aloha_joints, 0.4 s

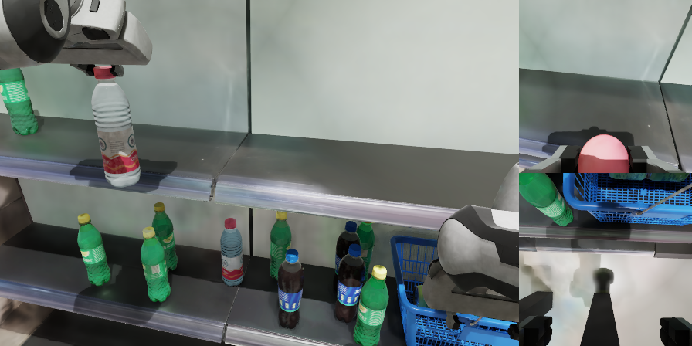R joints 0 -39 -1 -159 -1 119 44, 326 -254 307, -1 0 -100, 1 -100 0, 78. L joints 6 -42 12 -124 2 127 54, 407 409 669, 70 11 -71, 15 -99 -1, 33. Camera -120 15 774, 87 20 -45, 22 -98 0
[0.109, -0.734, 0.205, -2.168, 0.032, 2.224, 0.943, 0.42, 0.003, -0.681, -0.015, -2.769, -0.014, 2.080, 0.774, 1.00]

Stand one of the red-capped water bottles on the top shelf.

[0.054, -0.413, 0.258, -1.883, -0.021, 2.267, 0.962, 0.00, 0.003, -0.681, -0.015, -2.769, -0.014, 2.080, 0.774, 1.00]
